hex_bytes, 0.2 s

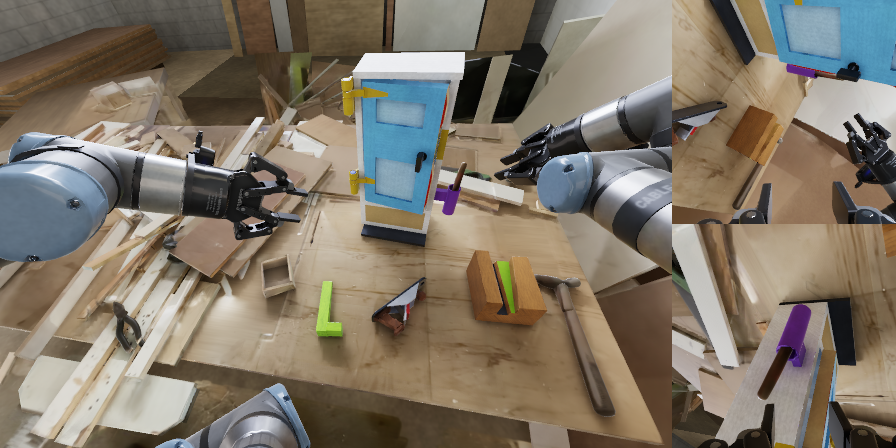R 330 404 496, -39 75 53, -53 28 -80, 41. L -100 316 335, 81 53 26, 41 -82 41, 45. Camera 734, -8 74 67, 99 10 0

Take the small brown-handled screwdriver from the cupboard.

7C87B58857AE776A6B8B07FF7FB80180480280A7C5
